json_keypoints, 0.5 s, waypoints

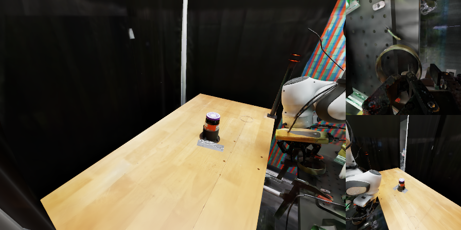R 216 -5 7, -35 0 -94, 94 0 -35, 35. Camera 350 662 470, 56 -66 -49, -77 -64 0
{"arm": {"points": [257.8, -4.9, 118.9, 189.9, -4.7, 16.2, 241.7, -4.6, -3.2]}}

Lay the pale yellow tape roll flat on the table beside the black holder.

{"arm": {"points": [256.1, -3.4, 118.6, 204.9, -3.4, 9.6, 223.6, -3.3, 2.6]}}
